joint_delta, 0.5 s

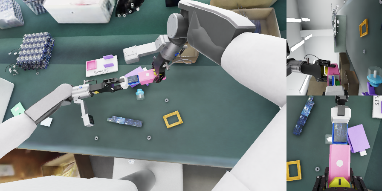R joints 99 40 -120 -80 44 10 59, 452 -119 139, -8 39 -92, 98 22 1, 42. L joints -32 39 63 -69 67 -44 39, 420 13 130, 20 -98 1, 2 0 -100, 40. Camera 152 -204 737, 33 19 -92, 6 -98 -18

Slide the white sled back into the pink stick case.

R497484506490509519486487 L500500500500499500499488
